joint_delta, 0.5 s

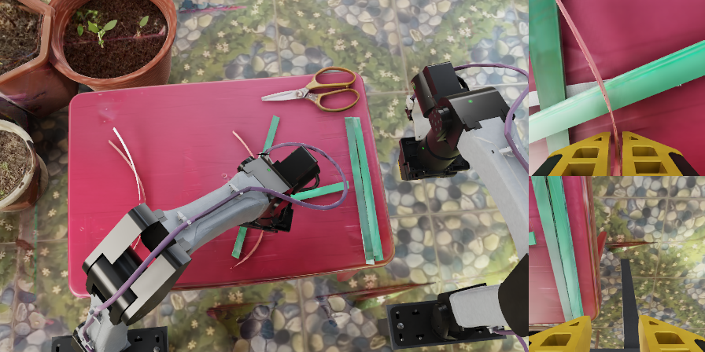R joints 8 89 72 -74 0 8, 259 -272 132, -1 0 -100, 1 -100 0, 26. L joints -54 118 81 -52 0 -38, 222 6 13, 0 0 -100, -28 -96 0, 3. Camera 0 27 1013, 30 -3 -95, -9 -100 0

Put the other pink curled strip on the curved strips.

R500500500500500500501 L499478549424501498497
